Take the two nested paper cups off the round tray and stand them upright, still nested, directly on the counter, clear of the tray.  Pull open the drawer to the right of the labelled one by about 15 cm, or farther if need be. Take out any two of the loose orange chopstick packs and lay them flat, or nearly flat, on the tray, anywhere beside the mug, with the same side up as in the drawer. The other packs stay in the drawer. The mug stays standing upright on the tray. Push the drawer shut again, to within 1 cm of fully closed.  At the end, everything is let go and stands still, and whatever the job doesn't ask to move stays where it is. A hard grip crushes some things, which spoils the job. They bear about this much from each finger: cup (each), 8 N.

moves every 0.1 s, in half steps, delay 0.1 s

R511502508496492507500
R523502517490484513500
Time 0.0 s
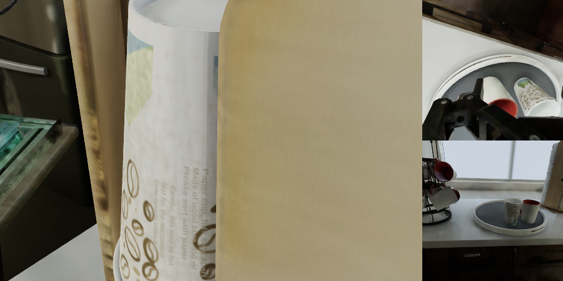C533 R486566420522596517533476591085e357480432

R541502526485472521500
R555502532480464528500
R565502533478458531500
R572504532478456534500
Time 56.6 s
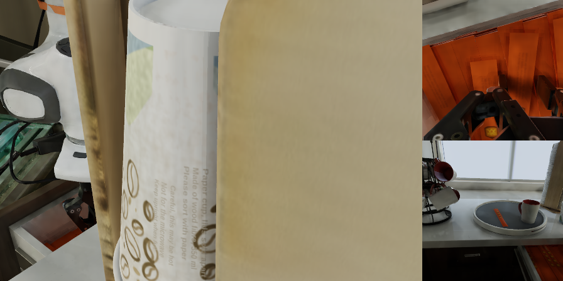C533 R456655411500600499583500555037e425487418

R497502500500500500463
R497502500500500500463
R496498501501500501466
R500500500500500500477
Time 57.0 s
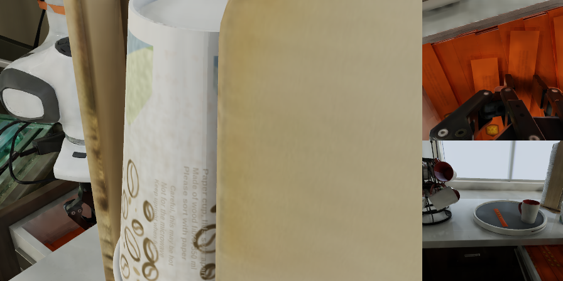C533 R457655410500600499583500555022e425487418

R500500500500500500481
R500500500500500500481
R500500500500500500481
R500474500501500501490
R500448500504498504490
R499420501510498513490
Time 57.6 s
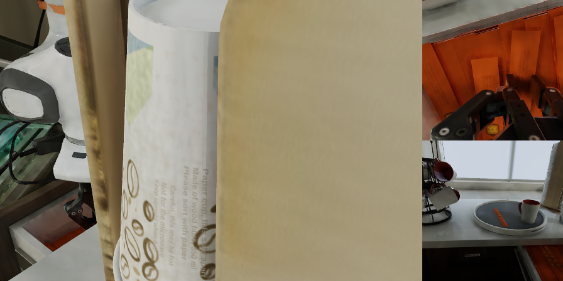C533 R457655410500600500583500555020e423486418

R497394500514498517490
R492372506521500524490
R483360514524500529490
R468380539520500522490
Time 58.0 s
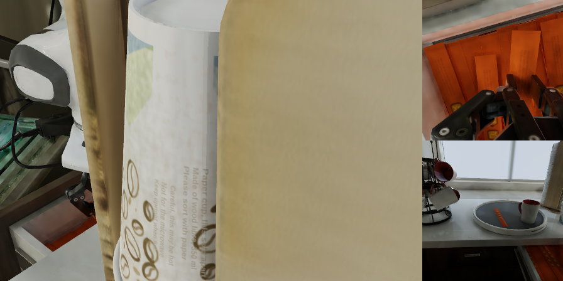C533 R456645411488599509583504556020e411481420

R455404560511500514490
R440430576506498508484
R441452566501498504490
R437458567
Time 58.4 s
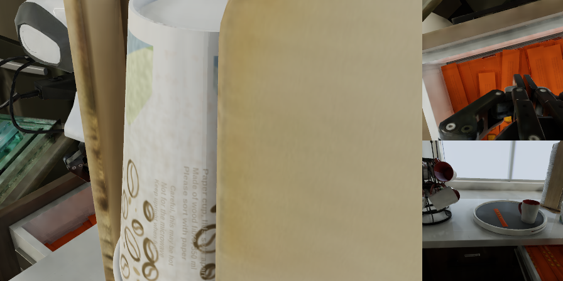C533 R453633418480596518582507557002e397477427

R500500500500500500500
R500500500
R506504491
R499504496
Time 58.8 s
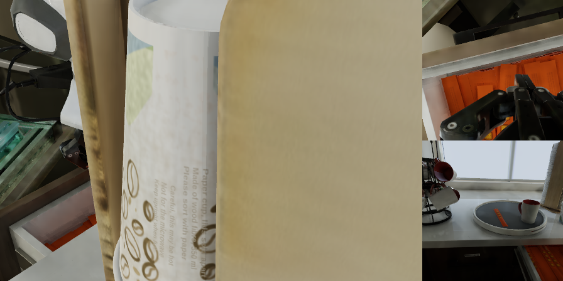C533 R451631423479596518581506558000e393476430

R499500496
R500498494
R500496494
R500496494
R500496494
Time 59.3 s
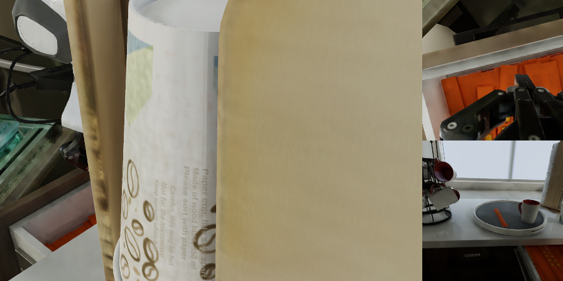C533 R451632423479596519581507558000e394476429

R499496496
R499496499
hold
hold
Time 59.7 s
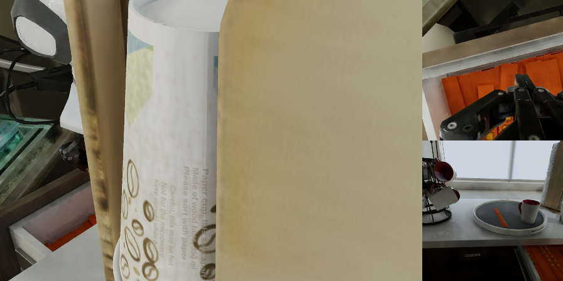C533 R451632422479596519582506557000e394476429

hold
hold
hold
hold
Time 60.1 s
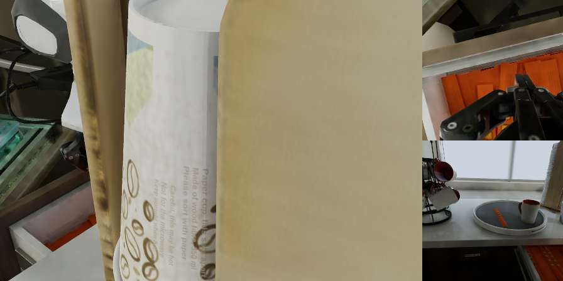C533 R451631422480596518581506558000e394476429

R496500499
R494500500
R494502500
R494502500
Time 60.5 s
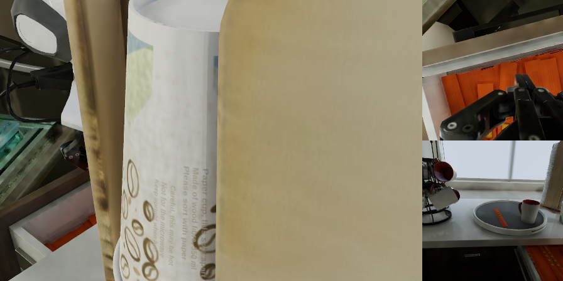C533 R451631422480596518582507557000e393476429

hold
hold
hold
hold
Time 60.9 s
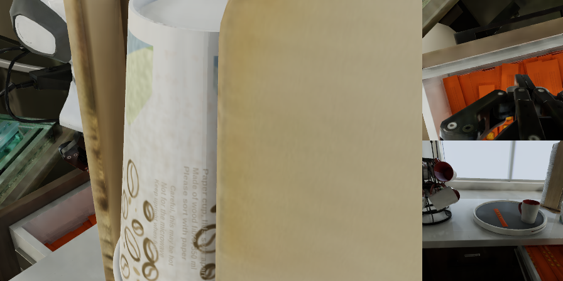C533 R451631422479596518582507557000e393476429

hold
R513494496497494497500e497500500
R545478488490482487500e484498499
R588454482483470475500e467498499
R623430486477462463500e456496496
R631418494478460462500e452498492
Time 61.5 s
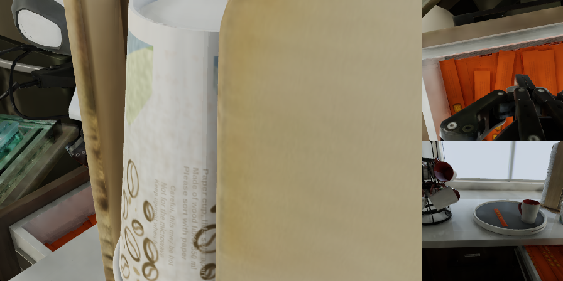C533 R457628419485598510576505565000e391476429

R606428503483468469500e459498491
R565452505490480482500e476500493
R534478502496490490500
R517494497
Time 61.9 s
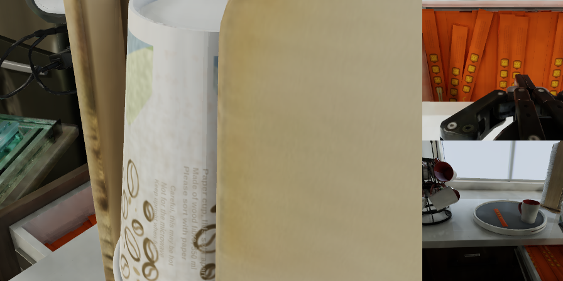C533 R471618420499600500565501576000e384475428

R513502496
R508504497
R508504497
R507504499
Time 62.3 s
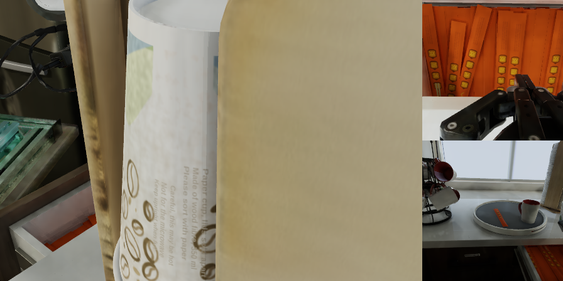C533 R472618419501600499565500576000e383475428

R507504499
R506504500
R504504499
R504504499
R504502499
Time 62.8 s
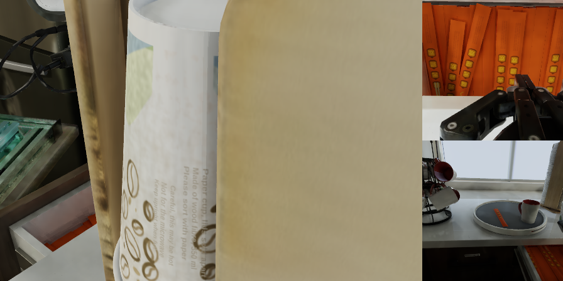C533 R472618419501600499565500576000e384475428

hold
hold
hold
hold
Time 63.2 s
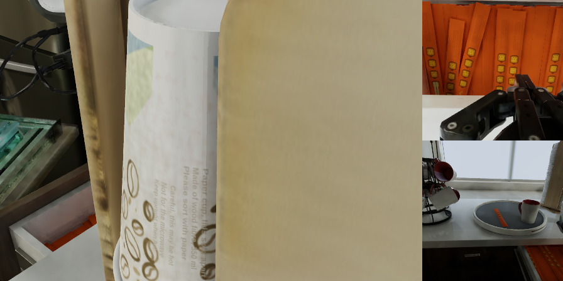C533 R473618419500600499564500576000e385475428

hold
hold
R480518495500508500537
R465536488500516500537
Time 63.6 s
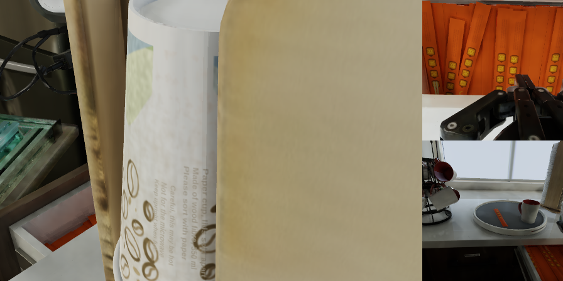C533 R473618419500600499564500577002e385476428

R446558484500524500534
R432572478500530500524
R433570479500530500515
R433572479500532500505
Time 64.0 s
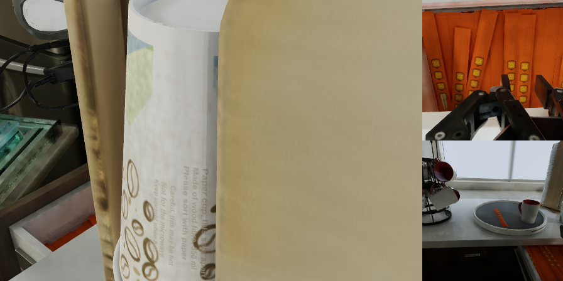C533 R467625417500600500570500571035e388476427

R435572481500532500500
R439570482500530500500
R449578486499526501500
R462580490499520501500
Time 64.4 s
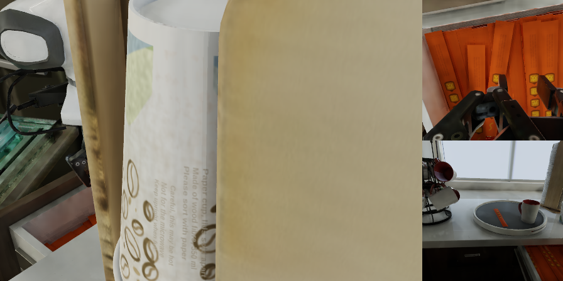C533 R459635414500600500578500562037e396477425

R473580493499516501500
R480566497501512501500
R486558500501510501500
R494548500501508501500
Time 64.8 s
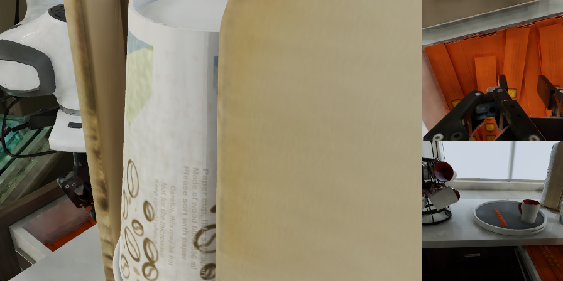C533 R455645413500600499581500558037e409480422

R500542503500506500500
R503536503500506500500
R503530503500506500500
R501526504501506501500
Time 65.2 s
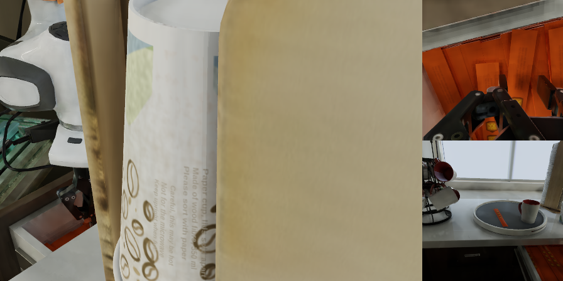C533 R454651412500600499582500558037e418483420

R501524504500506500500
R501516504500506500500
R501514504500506500500
R501512504500506500500
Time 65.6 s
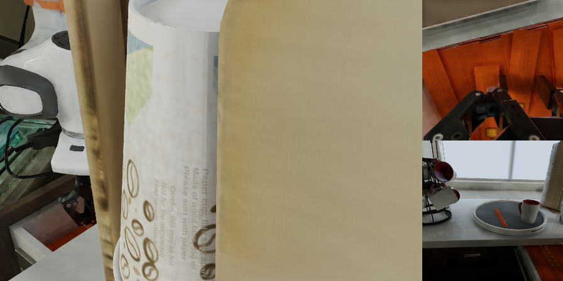C533 R454654412500600499581501558037e423486419

R501512504500506500500
R501510504500506500500
R499508504500506500500
R499504504501506499500
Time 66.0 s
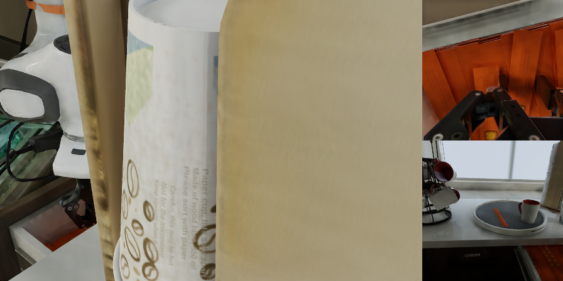C533 R455655412499600499581501558037e425487419

R499502504501506499500
R499502504501506499500
R499502504500506500500
R499502504500506500500
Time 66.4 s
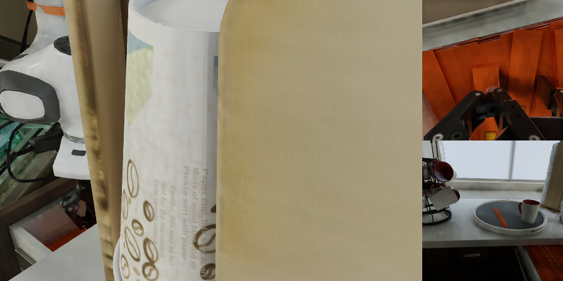C533 R455655412500600499582501558037e425487419

R499502504
R497502506
R497502506
R497502506
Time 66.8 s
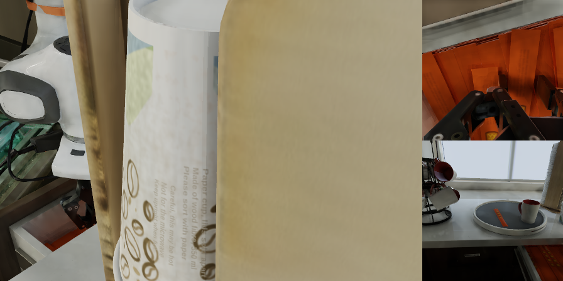C533 R455655412500600499583501556037e425487419

R497502506
R497502506
R496502504
R496502504500500500463
R496502504501500501463
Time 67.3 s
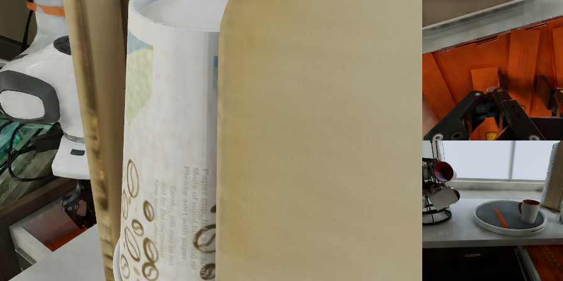C533 R455655412500600499583500556036e425487419

R497500503501500501466
R500500500500500500477
R500500500500500500481
R500500500500500500481
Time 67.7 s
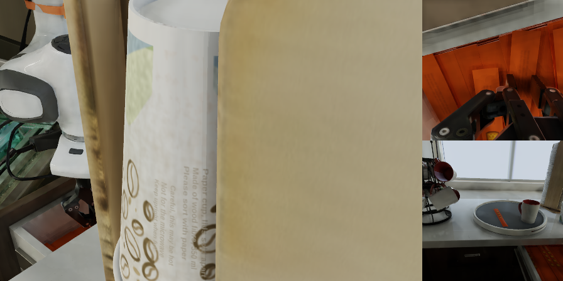C533 R455655413500600499583500555020e424487419

R500500500500500500481
R504474496501500501490
R508448494504498504490
R510420490509498511490
R513396481513500515490
R505372477520500525490
R496358484524496532490
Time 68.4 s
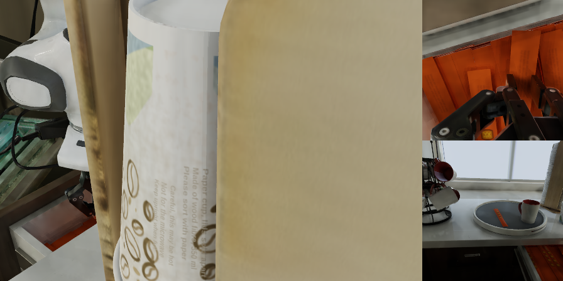C533 R456649415494600506584502554020e415483419

R478376514520494525490
R465402544514494514490
R450426566510494507490
R451448558506494503490
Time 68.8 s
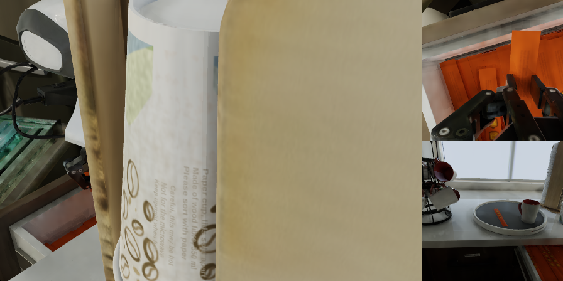C533 R454635417481597515583508554020e400477427

R444452560504496501490
R441452563
R437450570503496500490
R450454557
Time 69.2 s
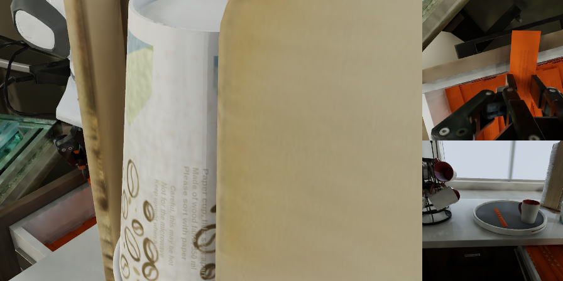C533 R447631427477596518583509555020e390476434

R454432567
R458412580
R487378579
R511354569497500492490
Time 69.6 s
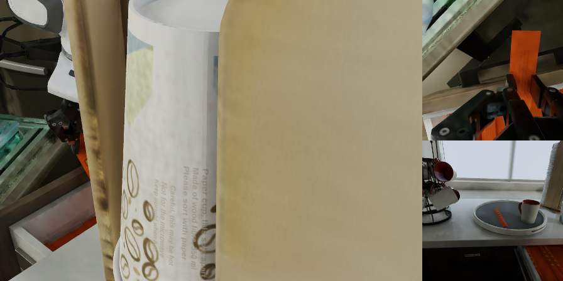C533 R442624438475595518581510557020e376477441

R532338559497502489490
R543330556497502489490
R532374539497500492490
R514418522
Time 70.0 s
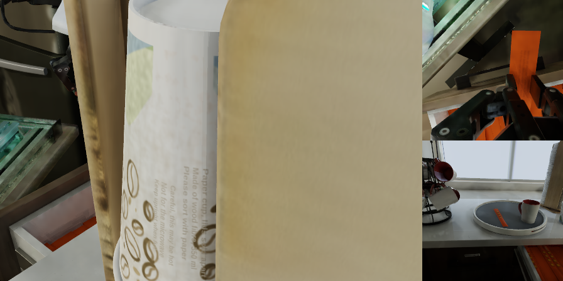C533 R447604447479596517582508556020e357482446

R499458510
R490478504
R490482504
R492482503
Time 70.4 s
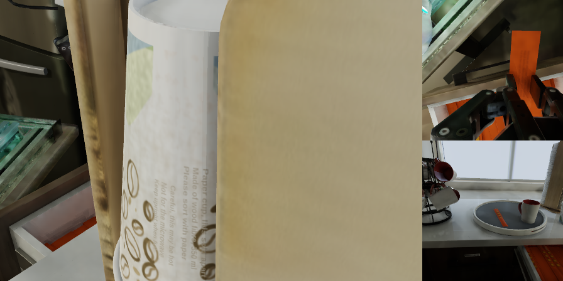C533 R448599448480597516582508556020e352484447

R494484503
R499486501
R500490500
R501494499
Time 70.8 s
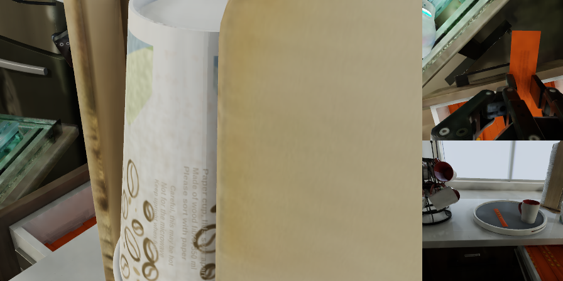C533 R447597449480597516582508557020e351485448

R500498497
hold
hold
hold
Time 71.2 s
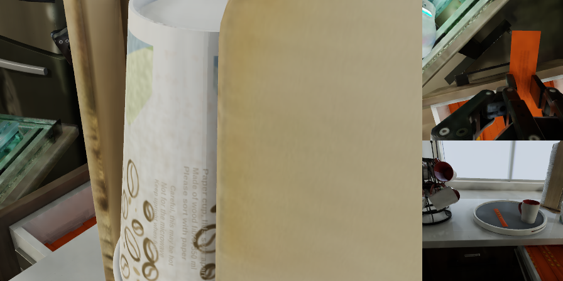C533 R447596449480597516582508556020e350486448

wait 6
R528504508500494497490
R558504515500490494490
R562504516497490494490
R579508522497488494490
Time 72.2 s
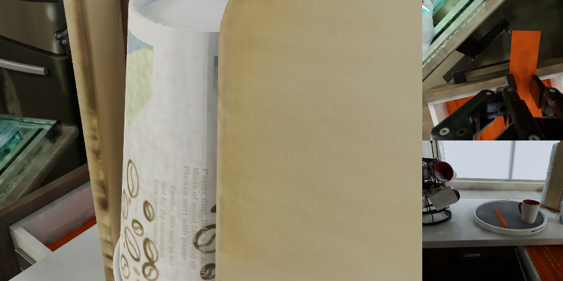C533 R450596449481597515581506558020e352485448

R592510526496486493490
R606512529496484493490
R589510526497486494490
R592512529497486494490
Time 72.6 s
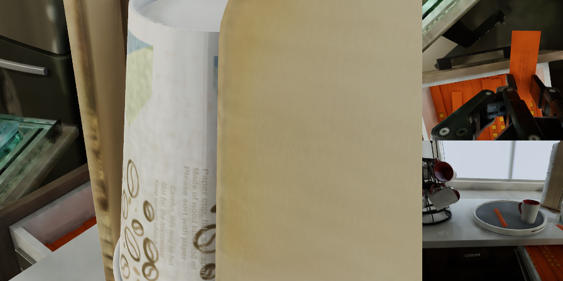C533 R461596451484598512578505563020e362480446

R596512530497486492490
R605510533496484490490
R587510532499486493490
R591510533499488493490
